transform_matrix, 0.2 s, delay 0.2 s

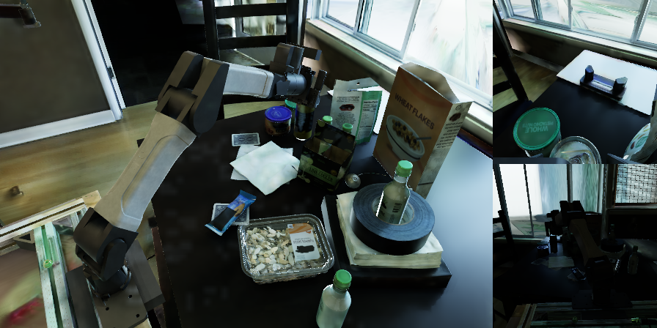R 655 234 137, 86 31 -40, 33 -94 0, 71. Camera 56 -397 634, 39 64 -66, 84 -54 -2
matrix: 0.378 0.334 0.864 0.655 0.135 -0.943 0.305 0.234 0.916 0.001 -0.401 0.137; gripper: 0.071

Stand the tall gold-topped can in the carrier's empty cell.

matrix: 0.411 0.334 0.848 0.663 0.144 -0.943 0.301 0.238 0.900 -0.002 -0.436 0.127
